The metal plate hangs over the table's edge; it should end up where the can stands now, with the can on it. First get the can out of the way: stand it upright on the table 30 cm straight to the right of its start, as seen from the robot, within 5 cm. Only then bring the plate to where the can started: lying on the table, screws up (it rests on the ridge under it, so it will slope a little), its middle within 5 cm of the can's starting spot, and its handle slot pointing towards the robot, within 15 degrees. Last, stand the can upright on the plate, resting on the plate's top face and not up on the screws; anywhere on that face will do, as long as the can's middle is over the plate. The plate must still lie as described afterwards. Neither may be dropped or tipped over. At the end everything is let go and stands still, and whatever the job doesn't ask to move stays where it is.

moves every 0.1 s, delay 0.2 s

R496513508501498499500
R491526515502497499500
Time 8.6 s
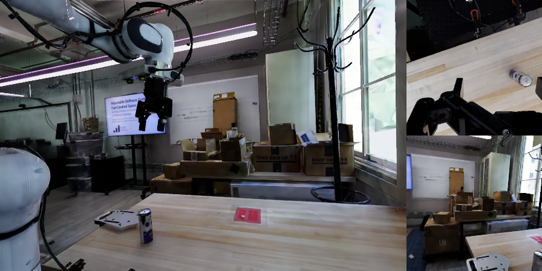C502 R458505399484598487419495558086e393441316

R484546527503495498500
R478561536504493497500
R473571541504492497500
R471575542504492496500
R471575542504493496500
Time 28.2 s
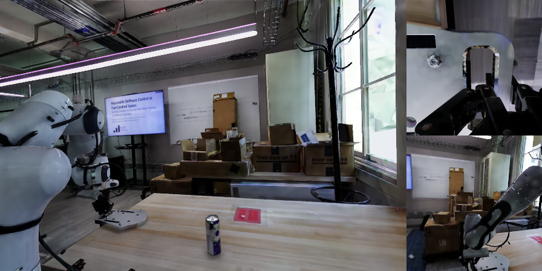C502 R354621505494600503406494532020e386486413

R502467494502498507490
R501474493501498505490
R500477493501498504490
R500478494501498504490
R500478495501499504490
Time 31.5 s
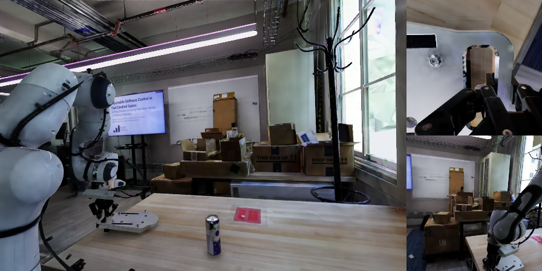C502 R371613472483598494402483488020e405464399

R536493460504481499490
R537493459504479499490
R533493463504481499490
R534493463504480499490
R535493462504480499490
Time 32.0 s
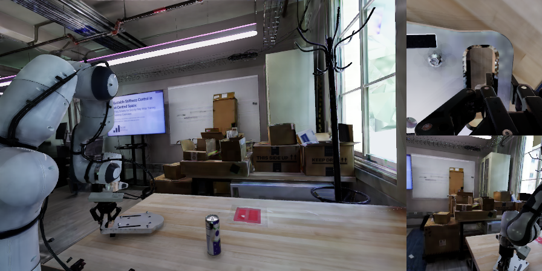C502 R381612458484598491408482466020e410459393

R532493467504482499490
R534494466504481499490
R535494464504479499490
R531494468504481499490
R532494467504481499490
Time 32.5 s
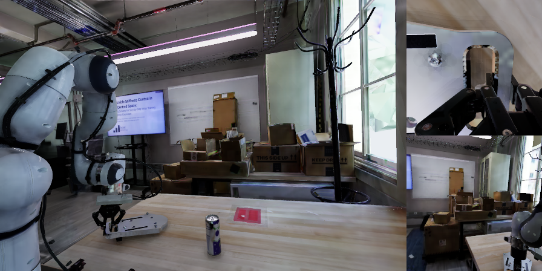C502 R391612446486598488418482446020e414455387

R533494466504480499490
R530495470503482499490
R531495467503481499490
R532495465503480500490
R529495468503482500490
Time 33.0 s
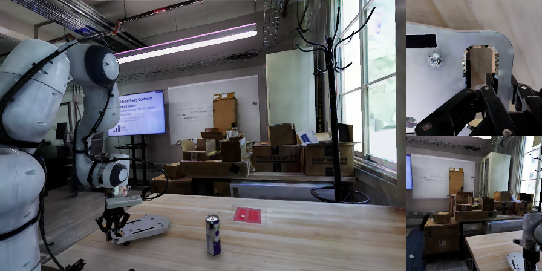C502 R401612435488598486431482430020e418452381

R530495465503481499490
R530495462503480499490
R527495464503481499490
R527495463503481499490
R524496465502482499490
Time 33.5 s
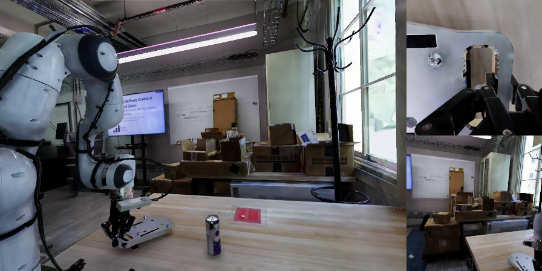C502 R412612425490598484448482417020e420449376

R522496467502483498490
R519496470502485498490
R513496477502488499490
R509500481504490498490
R507503483505491498490
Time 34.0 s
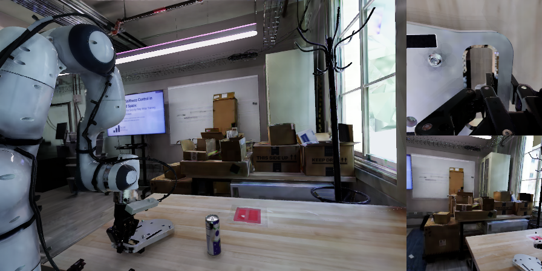C502 R420611416493598483461482410020e421447371

R506505485506492498490
R503506487506494498490
R501506490505495498490
R498505493505496499490
R495506495505497499490
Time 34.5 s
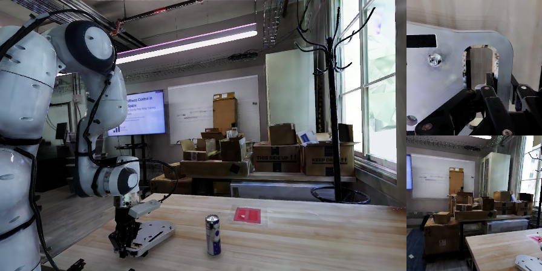C502 R425613412496599487468486406020e422448371

R494507496505498499490
R492505497505499500490
R491503497504499500490
R492501498503499500490
R492500498
